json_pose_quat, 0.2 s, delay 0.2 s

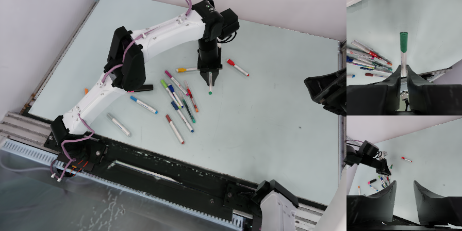R 268 -310 298, 90 27 -35, 12 -91 -40, 43. L 350 -72 76, -1 -25 -97, 16 -96 24, 11. Camera -80 -67 712, 38 12 -92, 30 -96 0
{"right": {"position": [0.268, -0.310, 0.298], "rotation": [0.203, -0.821, 0.059, -0.531], "gripper": 0.043}, "left": {"position": [0.350, -0.072, 0.076], "rotation": [0.124, 0.989, 0.081, -0.014], "gripper": 0.011}}

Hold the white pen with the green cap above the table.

{"left": {"position": [0.345, -0.083, 0.131], "rotation": [0.241, 0.937, -0.250, 0.040], "gripper": 0.000}}
